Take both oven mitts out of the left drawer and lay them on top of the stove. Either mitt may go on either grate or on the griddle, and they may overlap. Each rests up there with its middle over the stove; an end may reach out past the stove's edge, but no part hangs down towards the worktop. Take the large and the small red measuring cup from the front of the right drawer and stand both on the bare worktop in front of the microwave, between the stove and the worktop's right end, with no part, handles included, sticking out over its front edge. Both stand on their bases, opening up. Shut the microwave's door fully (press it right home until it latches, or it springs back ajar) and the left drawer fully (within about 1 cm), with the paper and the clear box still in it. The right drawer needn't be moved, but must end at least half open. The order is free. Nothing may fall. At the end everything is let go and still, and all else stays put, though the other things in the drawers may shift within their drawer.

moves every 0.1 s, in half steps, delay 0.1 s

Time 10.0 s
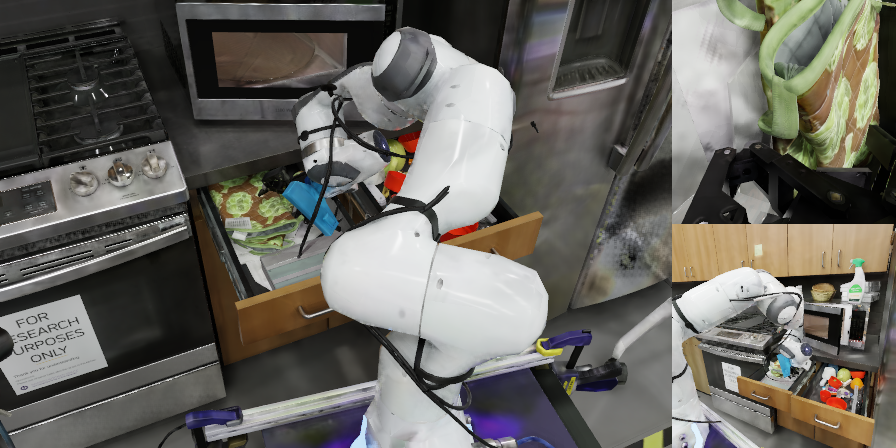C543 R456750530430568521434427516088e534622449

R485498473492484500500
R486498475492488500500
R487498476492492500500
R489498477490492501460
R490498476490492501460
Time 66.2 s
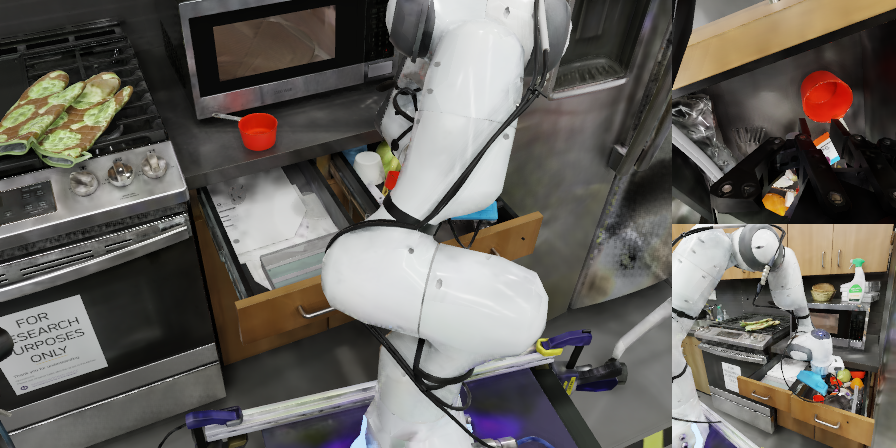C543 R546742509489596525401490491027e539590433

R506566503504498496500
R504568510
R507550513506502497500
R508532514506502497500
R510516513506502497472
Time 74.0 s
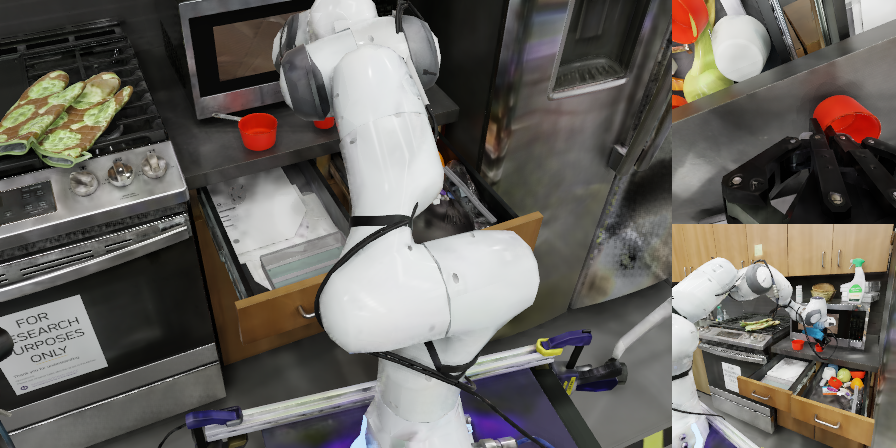C543 R493716574493596527400493497006e504612444

R501514513501504501522
R501512513501504501522
R503512511501504501521
R501514510501502501512
R500514508
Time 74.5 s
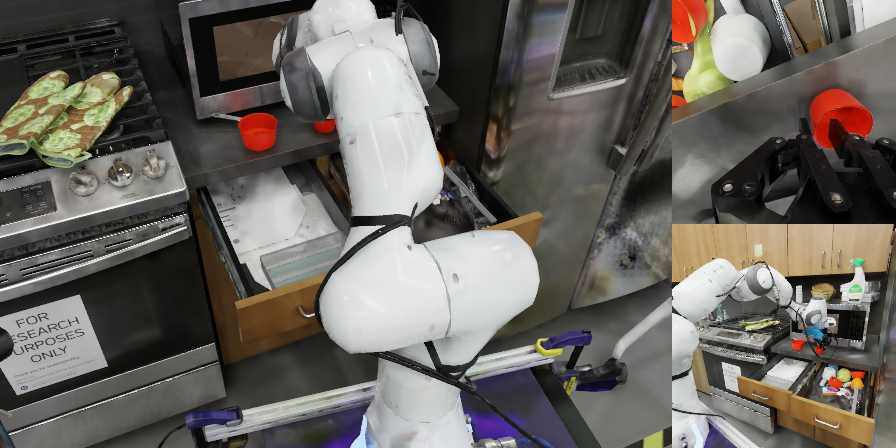C543 R493716574493596527400493498026e504613445

R501512507
R500506506
R499500504
R497496503
R496496501
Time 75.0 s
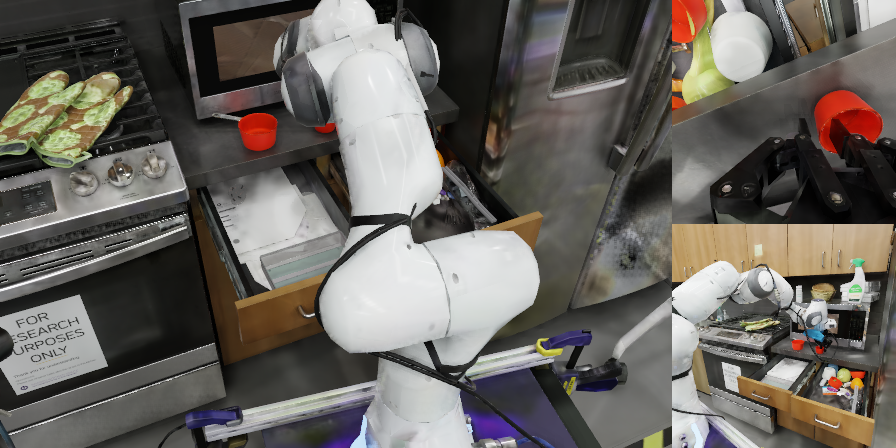C543 R494718575493596528400493498028e504615446

hold
hold
R500470494
R501440493
R503410469497498500500
R504390442496496499500
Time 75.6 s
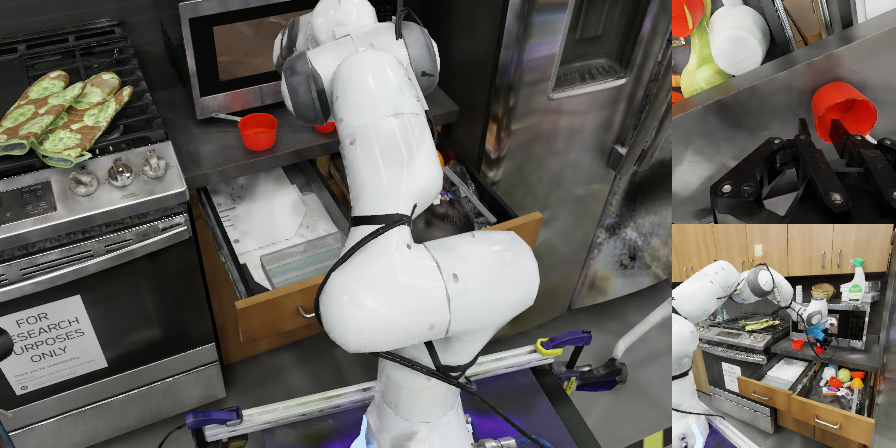C543 R493715577492595529400492499028e504613445

R504416405490494496500
R505448374486490494500e504372431
R505478354484488493500e506378429
R507494374487488493500
R505496377490488493500
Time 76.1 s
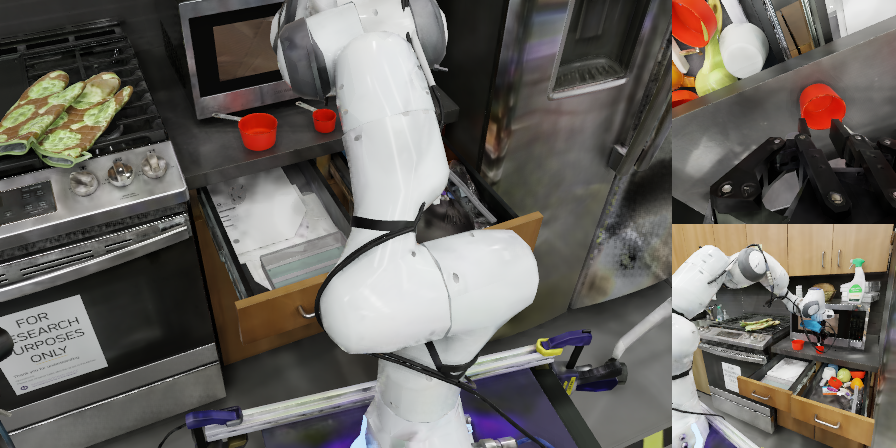C543 R493704567492596527400492498028e504599438

R502496374492486494500
R500494367492486494500
R500490387494486494500
R500488384494486494500
R502488380494486494500
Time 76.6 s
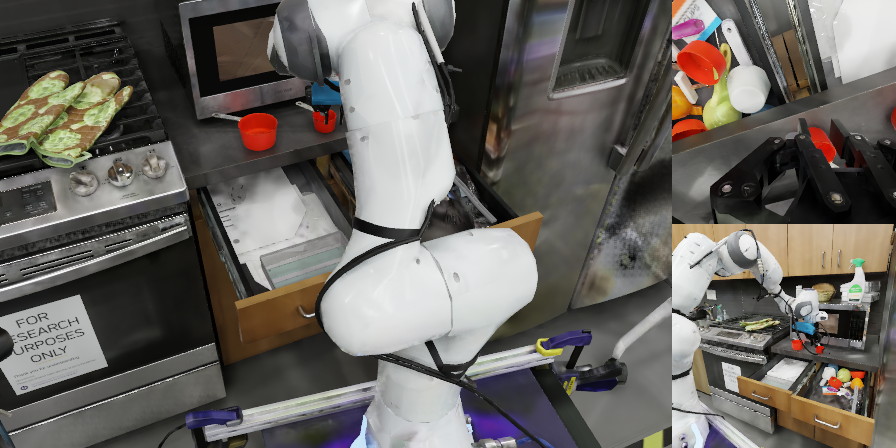C543 R493705551493597523400494494028e505589431

R502490371493486493500
R503490390494486494500
R502490388494486494500
R503492384496486496500
R503496376494486494500
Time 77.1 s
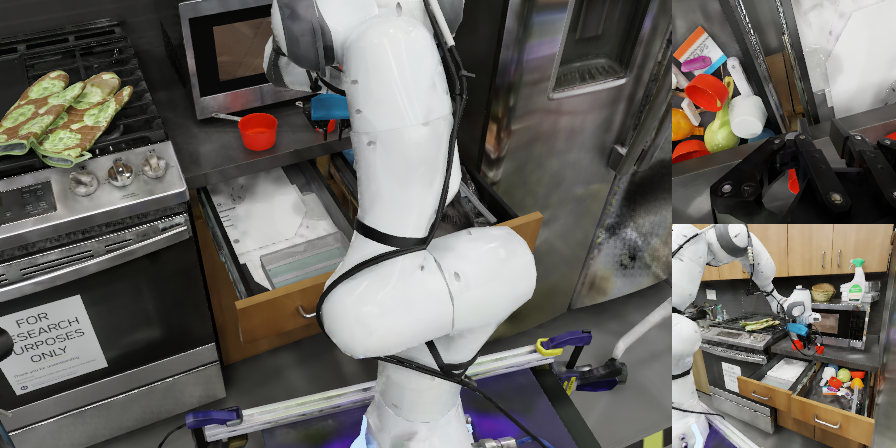C543 R493706536494598519401496490028e505581423

R503494393496488496500
R503494390496486496500
R503494387496486496500
R503498378496486496500
R503496395497488494500
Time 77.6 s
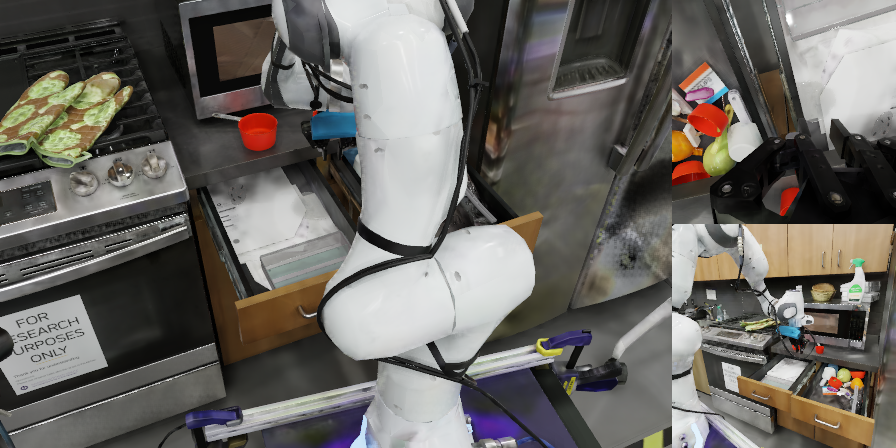C543 R492707521494599516401497486028e506575416

R502496394497488494500
R503498390496488496500
R503502381496488496500
R504498400497490497500
R505500397497490497500
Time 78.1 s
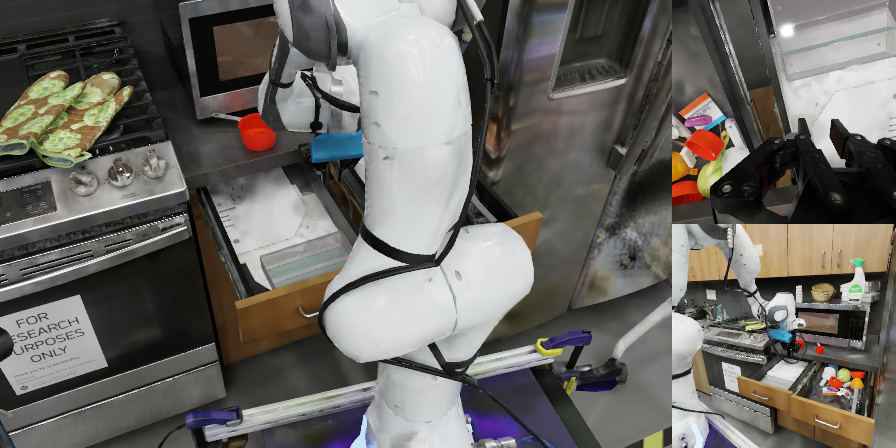C543 R492710505496599513402498481028e508570410

R505502394497490497500
R503506384497490497500
R502502402497490497500
R500504401499492499500
R500506398499492499500
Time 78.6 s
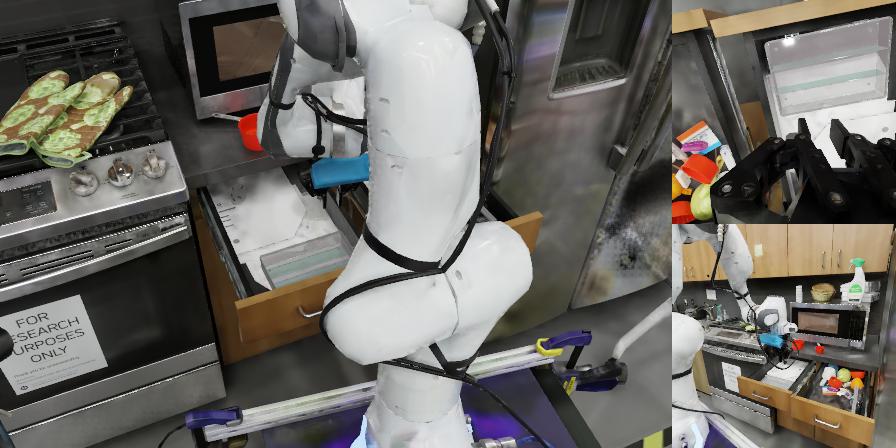C543 R492713490497599511403499477028e509567404

R500510387497492497500
R497506404499492499500
R496506402499492499500
R495506398499492499500
R496510388499492499500
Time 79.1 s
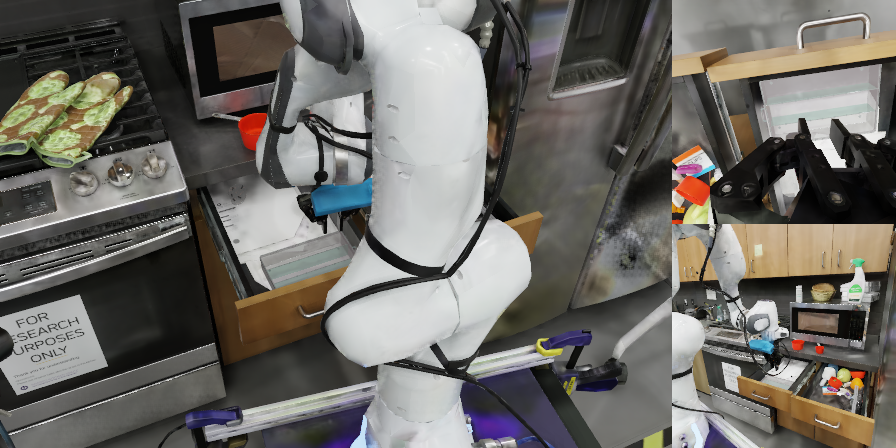C543 R493717478498600509403500474028e510565400

R496506405499494499500
R496512405497494500500
R496518405499494501500
R495528398499494501500
R497522415499492501500
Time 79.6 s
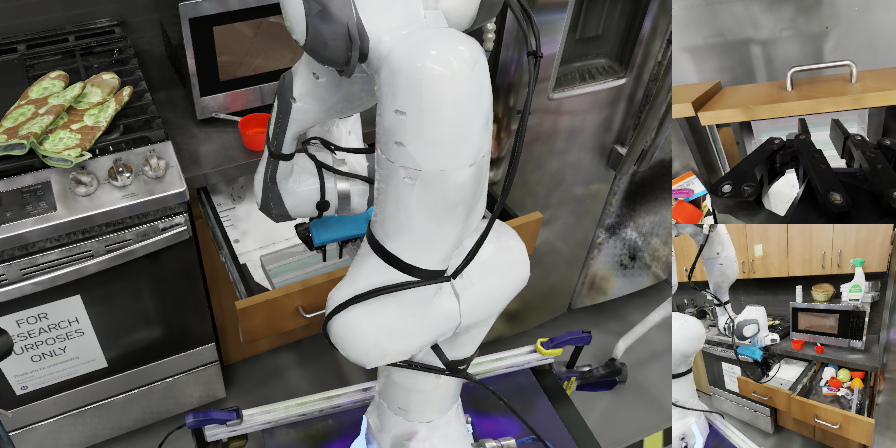C543 R492722461499600507404501472028e510564398

R503536426499492499500
R510552439499492499500
R511572441497492497500
R514564452497492497500
R513576465497492497500
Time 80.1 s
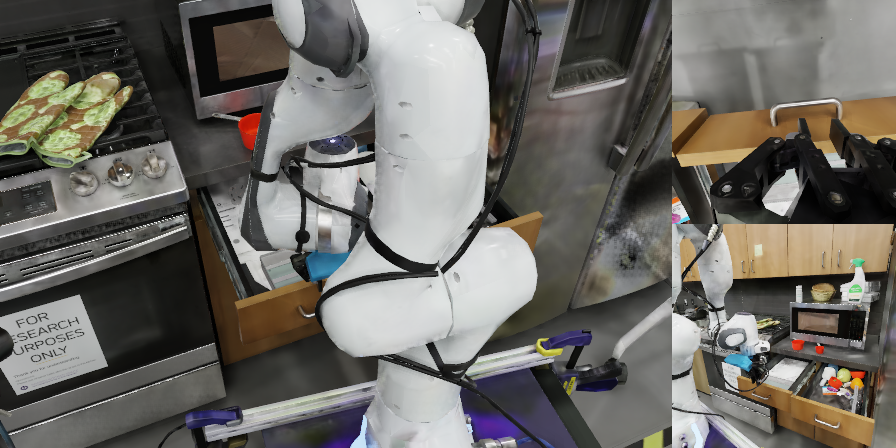C543 R491730450498600507404500471028e507567403

R510576476499494499500
R506578483499494499500
R500574486497494500500
R499560490497492500500
R497548494499492501500
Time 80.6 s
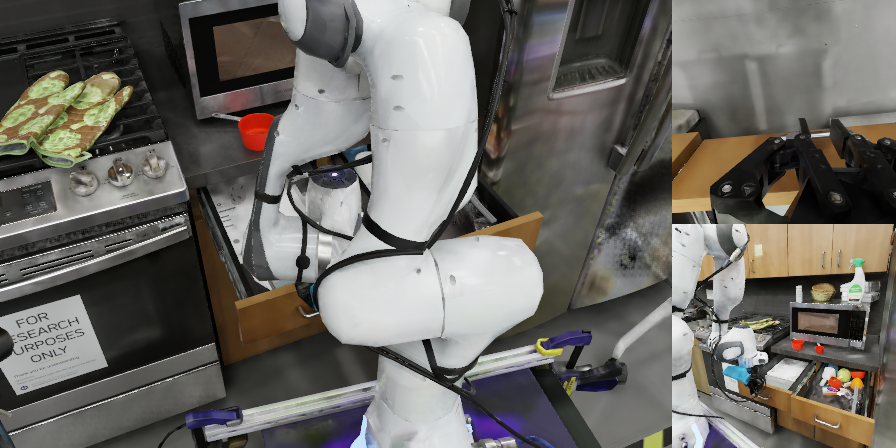C543 R492742446500600506404502471028e507577419

R499538496500492500500
R499532496500492500500
R499526496500492500500
R499524496500492500500
R501522496500492500500
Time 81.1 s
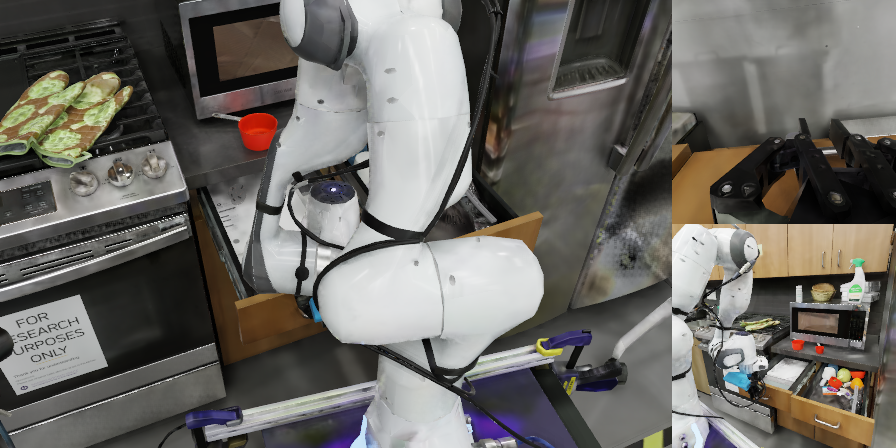C543 R492749445500600506404502471028e507584427

R503520494500492500500
R504518496500492500500
R504512496500494500500
R506508497500494500500
R506502497500492500500
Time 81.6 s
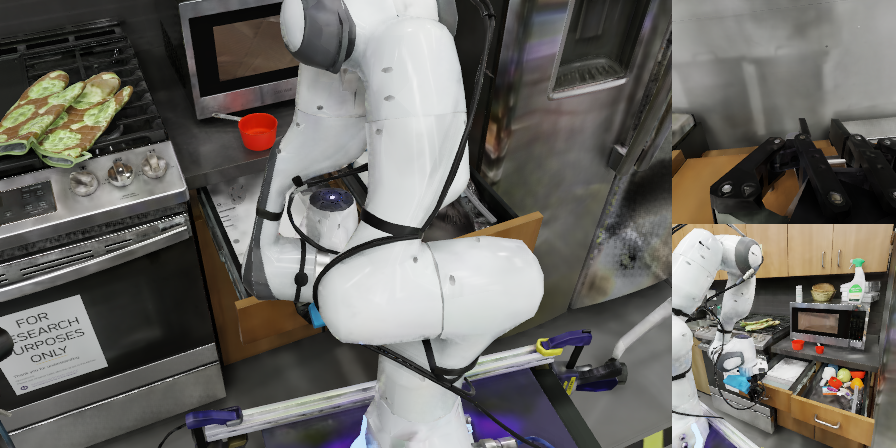C543 R492752445500600506404502471028e506588431

R506500497500492500500
R506498497500492500500
R506498497500492500500
R507498496
R507498496
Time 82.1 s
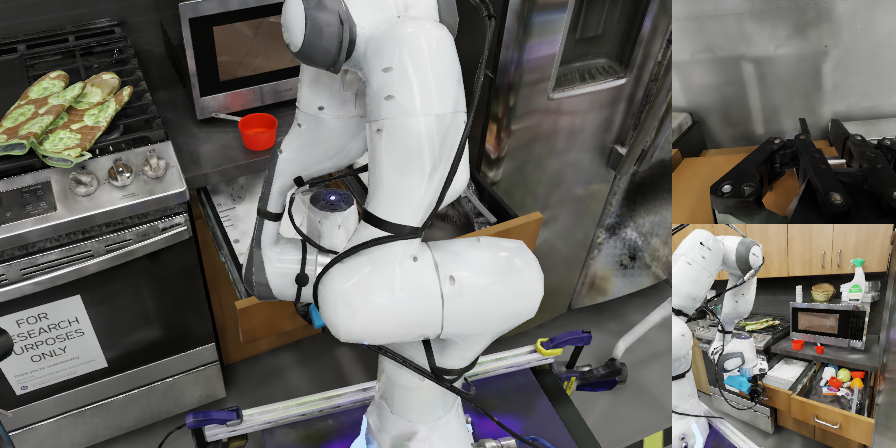C543 R491753445499600506405501469028e507588431

R506498494
R504498496
hold
hold
hold
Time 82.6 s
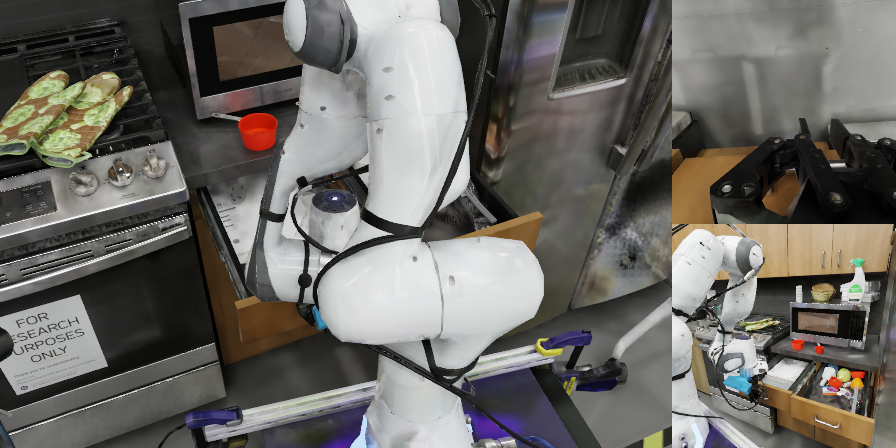C543 R492753445499600506405501468028e507588431

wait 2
R491498523501500501500
R483498542506500503500
R474498565507500504500
R470500575508498503500
R464502586510498504500
R453504603513500504500
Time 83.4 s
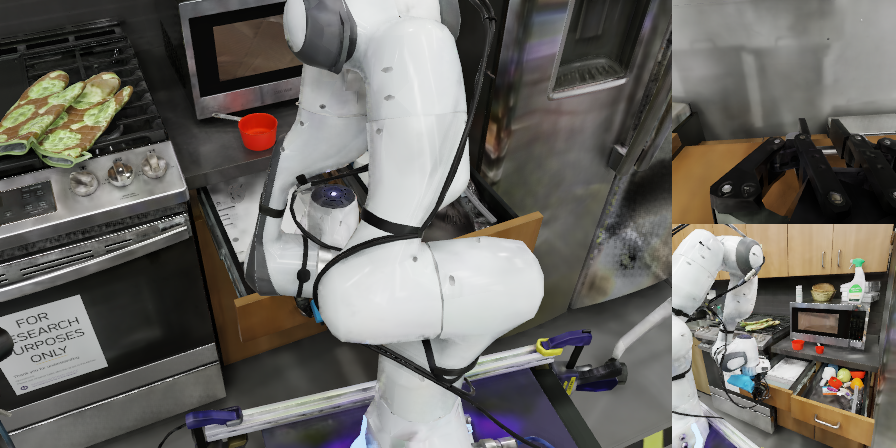C543 R491752451498600509406501467028e507589431

R452504602513500504500
R449506607514500506500
R449506610516502507500
R447508609516502507500
R446508613516500507500
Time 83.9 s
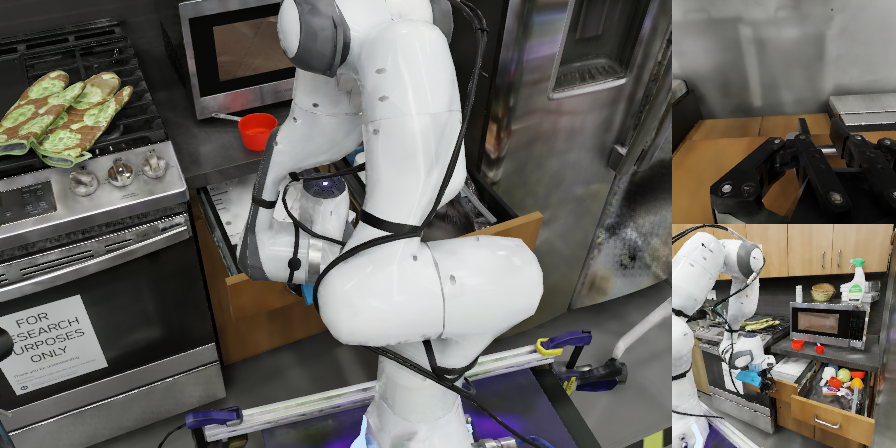C543 R485752466496598517406501467028e505591433

R446508616517500506500
R446508616517500506500
R446508616518502507500
R445508617518502507500
R446508613518502507500
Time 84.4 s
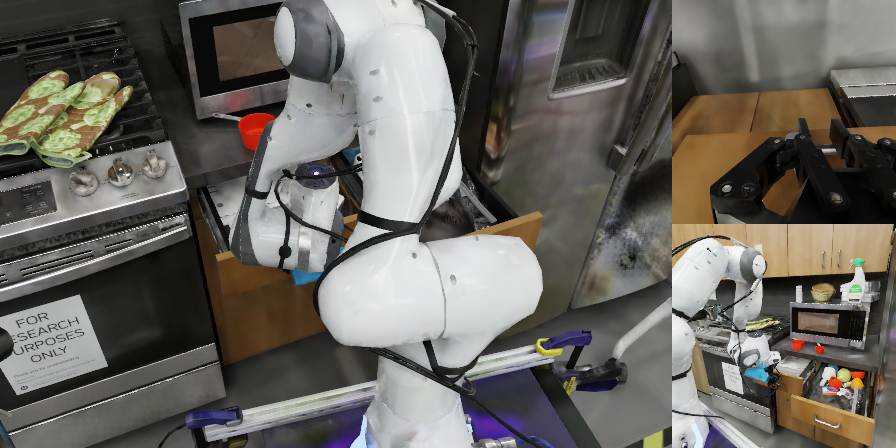C543 R478752482492596525406501467028e504595436

R446508616520502506500
R445508617520502506500
R446508616520502506500
R445508617520502506500
R445508617520502506500
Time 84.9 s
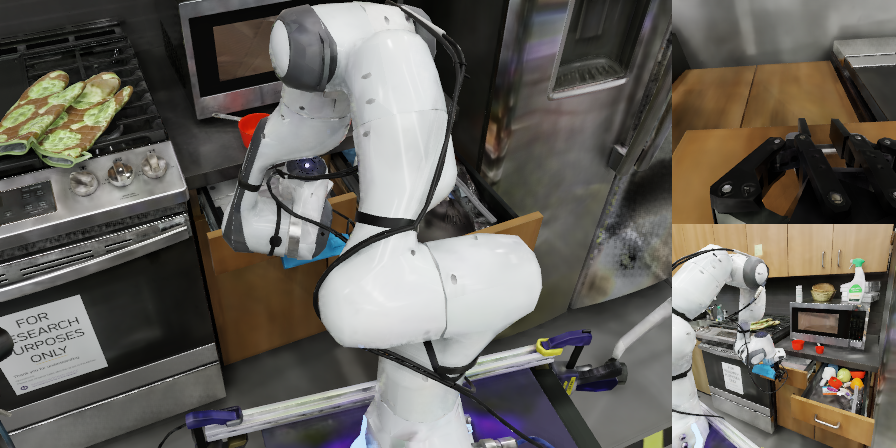C543 R471753499489594534406501467028e501601439

R446508616520502506500
R445510617520502506500
R445510617520502506500
R445510614518502507500
R443508616518502507500
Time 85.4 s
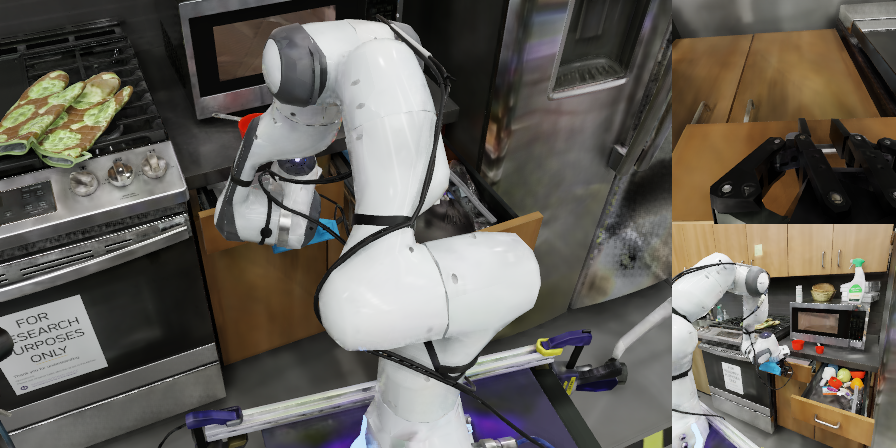C543 R463753515486590542406501467028e498608441

R443508616517502506500e463568511
R450508600514502506500
R452508593513502507500
R450508589511504509500
R455508579508504509500e472554506
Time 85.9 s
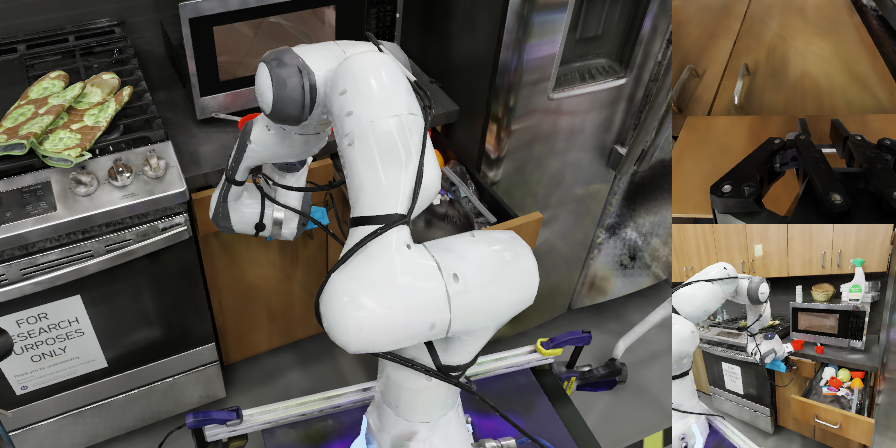C543 R457753531484585550406503466028e495616443

R459508569507504507500
R463508556506504506500
R467508547503506506500
R467508541501504504500
R467508538500504506500
